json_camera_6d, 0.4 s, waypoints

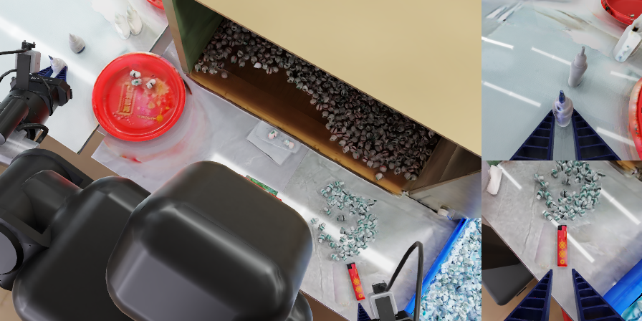R 255 289 1048, -15 -35 93, 96 -27 5, 28. L -406 -205 1168, 13 -67 73, 99 17 -3, 23. Camera 1139, 0 -18 -98
{"right": {"position": [0.255, 0.289, 1.048], "rotation": [-0.232, -0.899, -0.372, 0.961, -0.270, 0.053], "gripper": 0.028}, "left": {"position": [-0.406, -0.205, 1.168], "rotation": [0.101, -0.720, -0.686, 0.986, 0.165, -0.028], "gripper": 0.023}}

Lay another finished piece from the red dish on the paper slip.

{"right": {"position": [0.255, 0.288, 1.048], "rotation": [-0.232, -0.899, -0.372, 0.961, -0.270, 0.053], "gripper": 0.028}, "left": {"position": [-0.406, -0.205, 1.170], "rotation": [0.105, -0.721, -0.685, 0.985, 0.171, -0.029], "gripper": 0.041}}
